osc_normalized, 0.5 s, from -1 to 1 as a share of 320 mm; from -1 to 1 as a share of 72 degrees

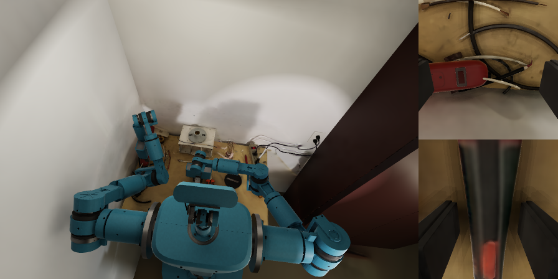R 400 80 19, 0 6 -100, 0 100 6, 39. L 453 366 175, 0 0 -100, -100 -3 0, 72. Camera -153 -16 1260, 57 4 -82, 10 -99 3

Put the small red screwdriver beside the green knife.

[0.018, -0.129, 0.153, -0.001, -0.035, 0.020, -1.00, 0.000, 0.000, 0.000, 0.000, 0.000, 0.000, -0.99]
